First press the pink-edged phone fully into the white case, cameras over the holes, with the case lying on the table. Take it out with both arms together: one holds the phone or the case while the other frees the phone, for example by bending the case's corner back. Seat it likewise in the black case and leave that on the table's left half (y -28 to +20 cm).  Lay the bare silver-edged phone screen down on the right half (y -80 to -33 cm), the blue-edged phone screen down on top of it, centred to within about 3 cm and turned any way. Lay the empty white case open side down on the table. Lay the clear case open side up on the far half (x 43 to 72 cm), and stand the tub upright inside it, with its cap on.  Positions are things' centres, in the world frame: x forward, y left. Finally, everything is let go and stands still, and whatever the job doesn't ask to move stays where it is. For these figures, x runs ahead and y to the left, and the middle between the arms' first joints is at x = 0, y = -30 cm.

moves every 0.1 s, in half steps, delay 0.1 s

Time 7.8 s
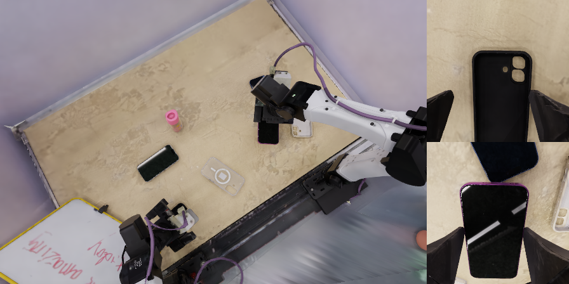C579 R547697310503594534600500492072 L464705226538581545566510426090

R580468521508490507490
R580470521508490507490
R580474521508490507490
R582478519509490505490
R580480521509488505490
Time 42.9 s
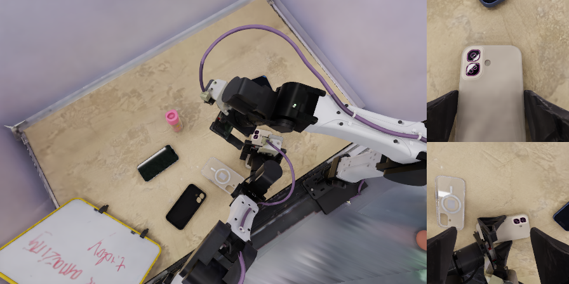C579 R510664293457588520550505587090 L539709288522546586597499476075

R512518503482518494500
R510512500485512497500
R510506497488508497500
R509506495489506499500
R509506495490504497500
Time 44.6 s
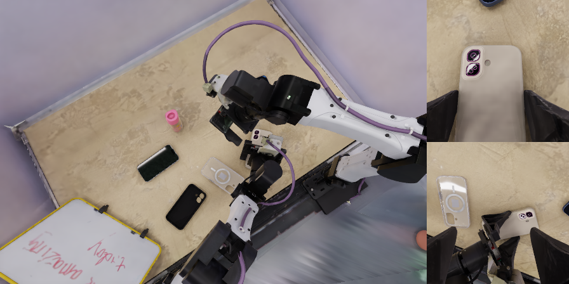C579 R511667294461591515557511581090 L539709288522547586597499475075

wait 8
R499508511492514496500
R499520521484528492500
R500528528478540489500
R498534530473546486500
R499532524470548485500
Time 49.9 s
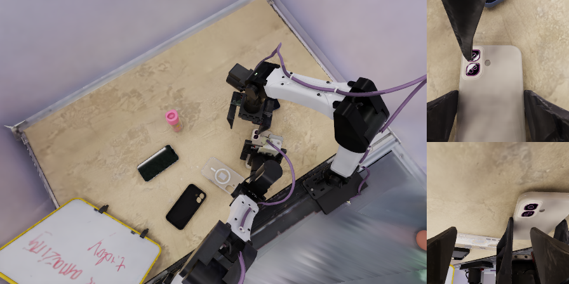C579 R523703301497599486597499475090 L539709288522547586597499475075

R498510501
R496518501500502497500
R496526501
R498534501
R498536501
R501538502
R500532503
R500530503
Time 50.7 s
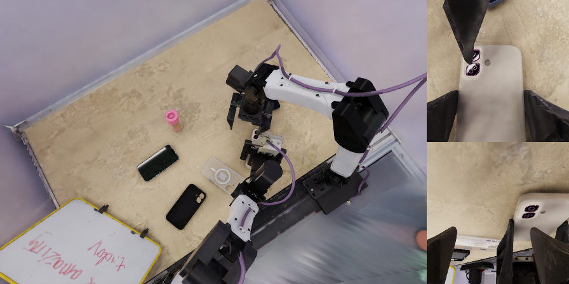C579 R523704301497599485597499475090 L539709288522547586597499475075

R500528503
R500528503
R500532503
R501536502
R501536502
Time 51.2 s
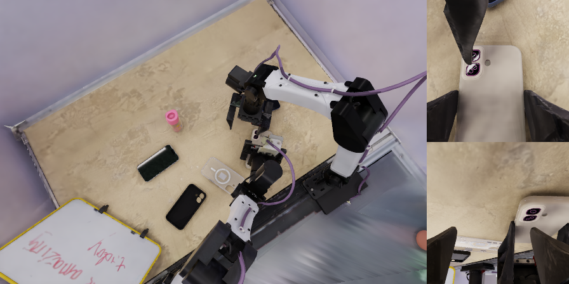C579 R523705301497599485597499475090 L539709288522547586597499475075

R500530503
R501528504
R502528506502500496500 L500496500
R507530505 L500494500
R508528507502500493500 L500494500
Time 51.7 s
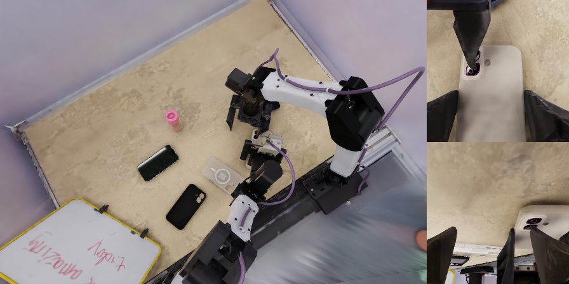C579 R523709301498599485597498475090 L539709288522547586597499475075

R508526507502500493500 L499492498
R508526507503500495500 L500488500
R506524508503500495500 L500490500
R506522508503500495500 L498488501
R506518508503500495500 L501486502
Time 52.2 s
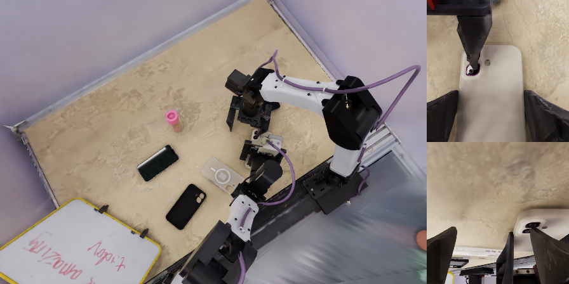C579 R523710301499599484597497474090 L539709288522547585597500475075

R506518508503500495500 L501484502
R506518508503498495500 L501484502
R506518508503500495500 L500484503
R506516508503500495500 L502484503
R505514509 L502484503
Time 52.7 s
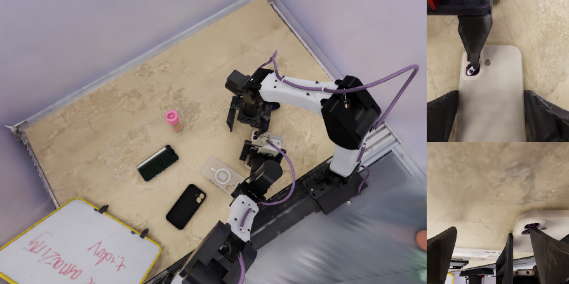C579 R524711301499599484597497474090 L539709288522548585597500475075

R505514509 L502486503
R505514509 L502486506
R505514509 L502486506
R505514509 L502488506
R506518511505498496500 L502484506
R509522511505498493500 L502482506
R509522511505498493500 L502480506
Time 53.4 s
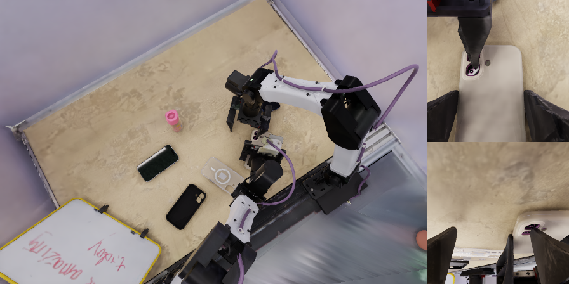C579 R524711301499599484596496474090 L539709287522549585597500475075

R509522511506498495500 L502478506
R509522511506498495500 L502482506
R507520509505498496500
R507520509505498496500 L496516498
R507520509505498496500 L496516498
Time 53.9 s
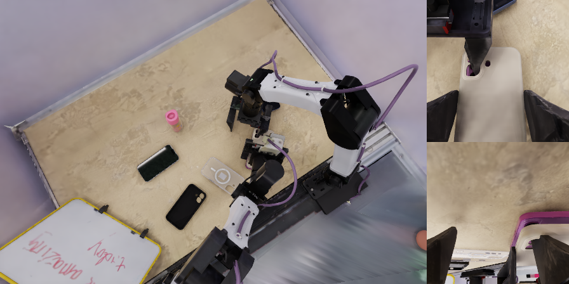C579 R524711301500599485596496474090 L539704288523546586597498475075

R507520509505498496500 L496516498
R507520509505498496500 L497516500
R507520509505498496500 L497516500
R507520509505498496500 L497514500
R507520509505498496500 L499514498
R507520509505498496500 L497514500
R507520509505498496500 L497514500
R507520509505498496500 L497514500
R507520509505498496500 L498514497
R507520509505498496500 L496514495
R507520509505498496500 L497516492495502504490
R507520509505498496500 L497516492494502502490
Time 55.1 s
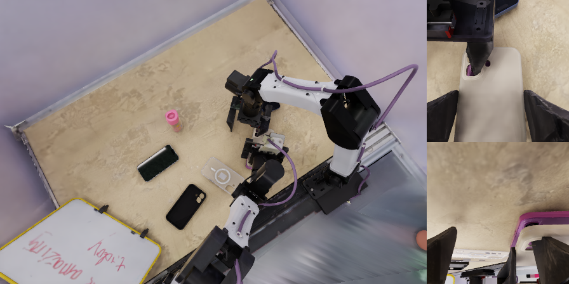C579 R524711301500599485596496474090 L539704289522544587597498476075

R507520509505498496500 L498516491494502502490
R507520509505498496500 L498516491494502502490
R507520509505498496500 L498516491495502504490
R507520509505498496500 L498514491495502504490
R507520509505498496500 L499512493495502504490
R507520509505498496500 L498510494
R507520509505498496500 L498510494
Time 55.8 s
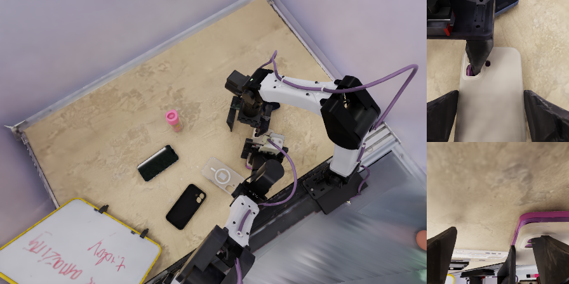C579 R524711301500599485596496474090 L539704289522545587597498476075

R507520509505498496500 L498508494
R507520509505498496500 L499506496
R507520509505498496500 L500504497
R507520509505498496500
R507520509505498496500
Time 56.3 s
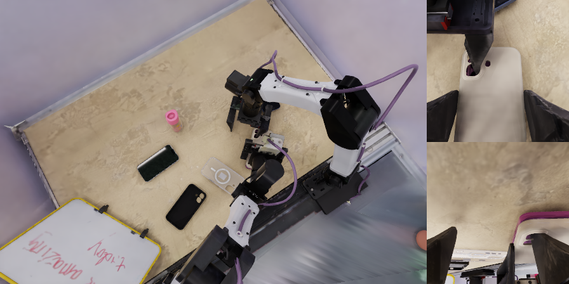C579 R524711301500599485596496474090 L539705288522547586597499476075

R507520509505498496500
R507520509505498496500
R505514506
R504508505502498499500
R502502503
R501496502499500498500
R501494502
R502492503
R499482506
R501474507
R500456510
R500442510
R495426519 L500496500
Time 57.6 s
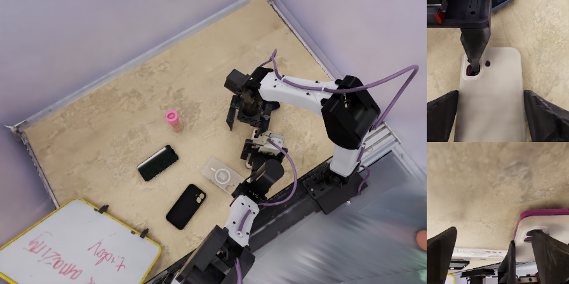C579 R523709302501599485596495474090 L539706288522547586597499475075

R491418525 L500494500
R491424525 L500494500
R498436520 L500492500
R506454513495498497500 L500490500
R510462513493500495500 L498490501
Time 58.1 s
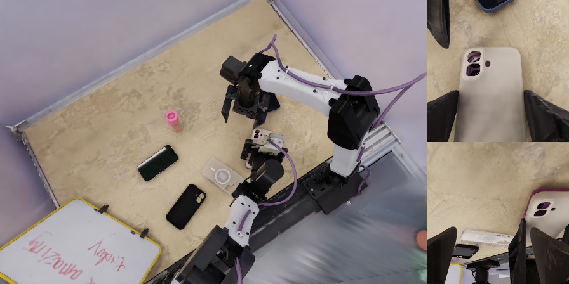C579 R519698306498599487596498474090 L539706288522547586597499475075

R508466514495500497500 L498488501
R507466512 L500488500
R507468512 L500486500
R506470511 L501486502
R507472512 L501484502
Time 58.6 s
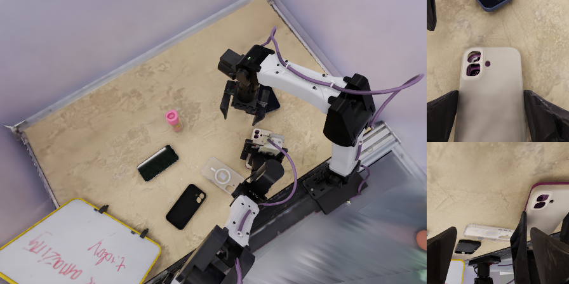C579 R518694308499599486596497473090 L539706288522547585597499475075

R507474512 L501484502
R507478509 L501484502
R511480507 L501482502
R511484504 L502482503
R511486504 L502480503
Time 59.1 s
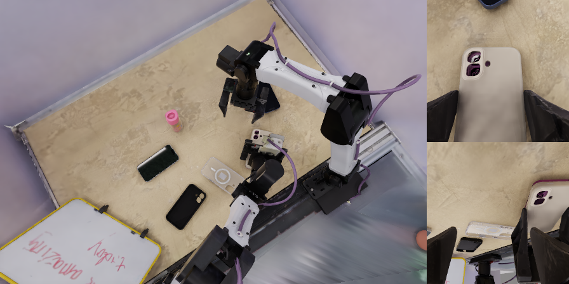C579 R517692309500599486596496473090 L539706288522548585597500475075

R509486505 L501480504
R509486505 L501482504
R508486507 L502486503
R505490503 L501494502
R503494500
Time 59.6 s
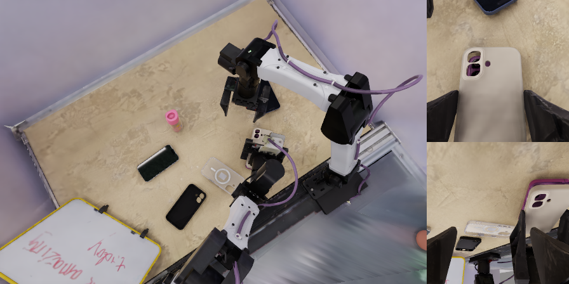C579 R518691310500599485596496473090 L539704288522547586597499475075

hold
hold
R496498498
R496498498
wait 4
R508482507 L485480510
R521466514 L471460521502500499490
R540472525 L447458537504500499490
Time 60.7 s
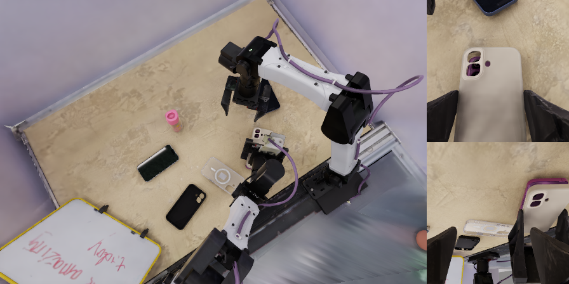C579 R519689310500599485596496474090 L538703289522547586597499475075

R557482534 L427462550
R569494535 L420478553506500501490
R556494522 L445496536
R553498519 L451498534503506500490
R553500522504494502500 L452496536504508499490
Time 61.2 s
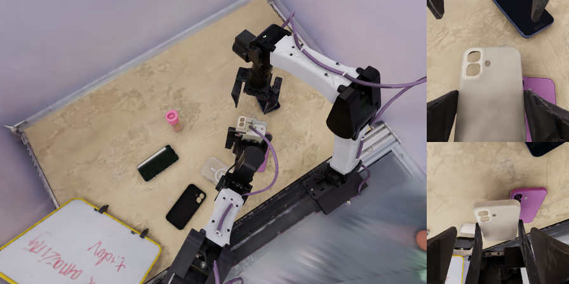C579 R528689316500599483596495471090 L524698298518544588598500479075

R562504530504494502500 L439496546506508498490
R551502529506496501500 L448496541506504498490
R553500535507496502500 L451512541506504498490
R552498533508494501500 L466526535506506498490
R553500532508494501500 L469536535504508499490
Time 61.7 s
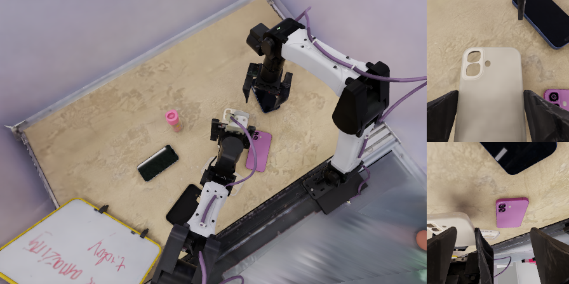C579 R537691321501598481596494472090 L513696305519542589598500479075

R553498532508496501500 L468546533503506500490
R539496523508496501500 L477540526
R523494513508494501500 L495538517
R511492504508494501500 L507536509502506499490
R507492502508496501500 L509538508
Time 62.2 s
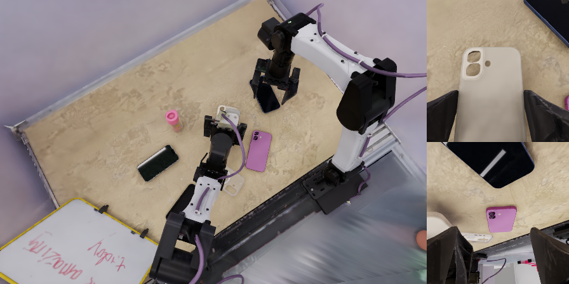C579 R543691325500598481596495472090 L508700308520540589598501478075

R507492502507496499500 L507542505
R507492502507498499500 L505542503
R505494503506498501500 L504536502
R504496502 L504536502
L503536500
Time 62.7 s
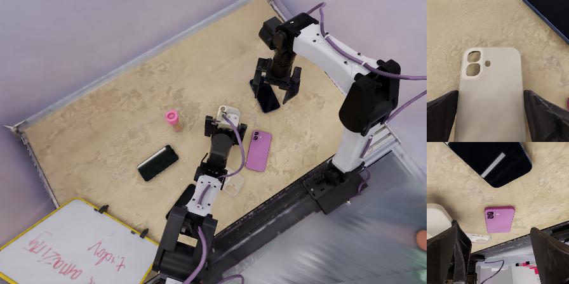C579 R544690325500599484596496474090 L508703309521539590597501477075

L503538500
L502540499
L502540499
L502540499
L502538499
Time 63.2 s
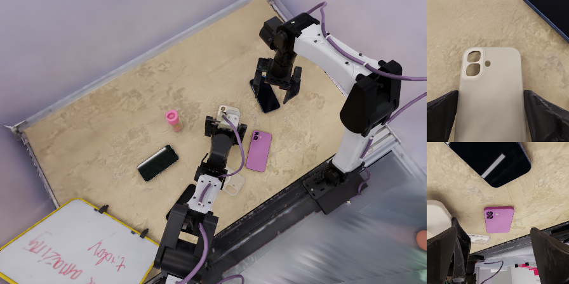C579 R544690325500599484597496474090 L508704309521539590597501477075

L500536497
L500534497
L500532497
L500532497
L500532497
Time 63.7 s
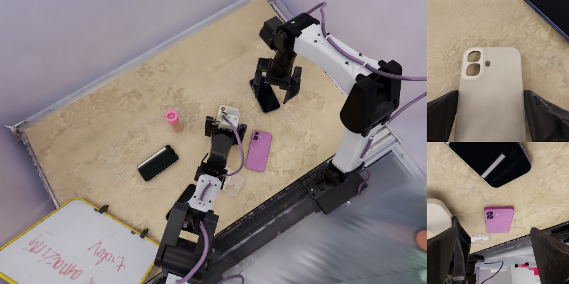C579 R544690325500599484597496474090 L509705310521538590597500477075

L499530496
L500518497
L500504500
hold
hold
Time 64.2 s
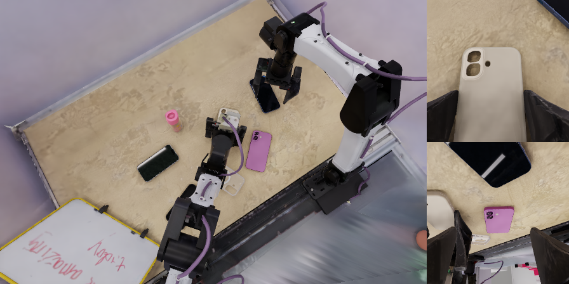C579 R544690325500599484597496474090 L509709309522540589597500476075

hold
hold
hold
L499502498500500500516
L499502498500500500516
L499502498500500500514
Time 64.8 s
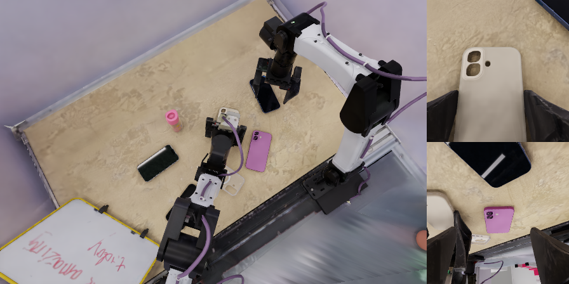C579 R544690325500599484597496474090 L509708309522540589597500476088

L499502498
L498492497
L499482496
L499456496
L499430496
L499414496495500491500
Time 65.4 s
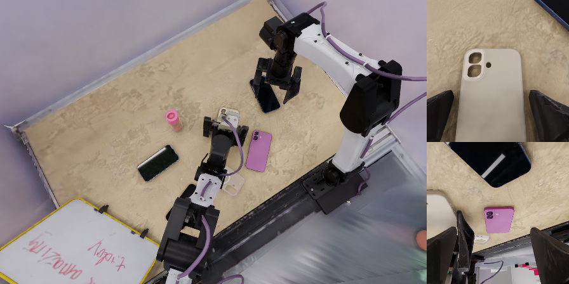C579 R544690325500599484597496474090 L509708309522540589597500476090

L500402497494502479500
L497402492490504467500
L495410484484506457500
L492414471479508451500
L496412463478510446500
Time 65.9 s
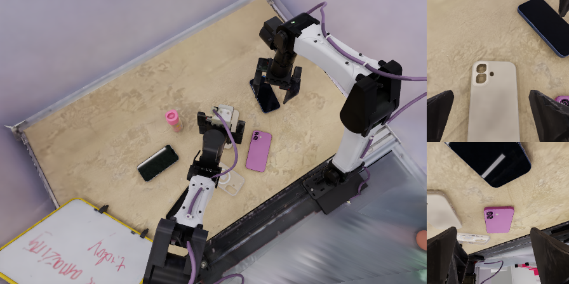C579 R544690325500599484597496474090 L506695309528540587596487475090

L498412456476512445500
L501414450475512443500
R497486487510500500500 L501420446472514443500
R493468475519500498500 L500424442472514443500
R486472447532500498500 L500430442472514446500
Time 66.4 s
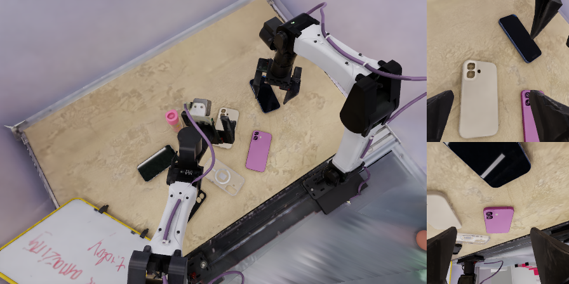C579 R544691324501599484596495474090 L501680304542538582587457475090

R475468433544502498500 L502432442475514449500
R471476434546500500500 L507442448478512456500
R467490442548504500500 L507444448479512458500
R467506452550508501500 L505446448478512459500
R474512457546510500500 L502450448479512461500
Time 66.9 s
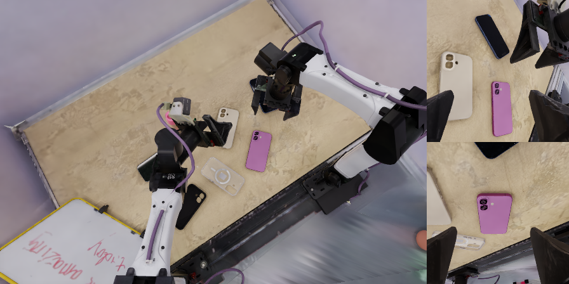C579 R542690307505600503597496476090 L498669298556532576569432477090

R470508452548508503500 L499448447479510461500
R465504456552510505500 L499448444478512459500
R469504458549510504500 L501454446477512462500
R468506454549512504500 L499452444476512460500
R470508455549514504500 L499452444476512460500
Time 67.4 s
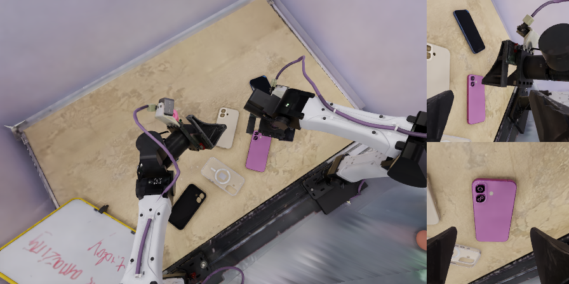C579 R539694293507597522598498478090 L495661294564525573555419480090

R475508459548514505500 L501456446477510462500
R480522462549512504500 L499450444478510459500
R486530476551514506500 L499448447480510459500
R489536483549512507500 L497446451483510462500
R490532497538512506500 L497444454486510463500
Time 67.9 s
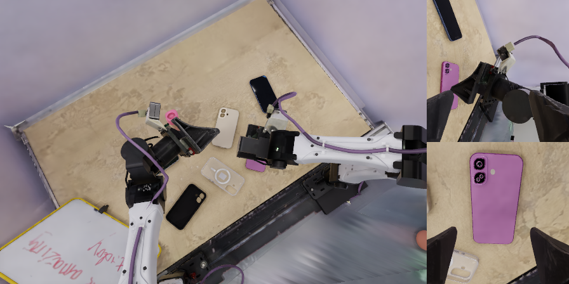C579 R536701280509589545597501477090 L492653288571517568533406490090

R490524513526510507500 L498446456487510464500
R488512520520508509500 L500452454487510467500
R489508519516504508500 L500458459489510473500
R492504516514502504500 L504466466492508481500
R493504513512502503500 L504478469492508481500
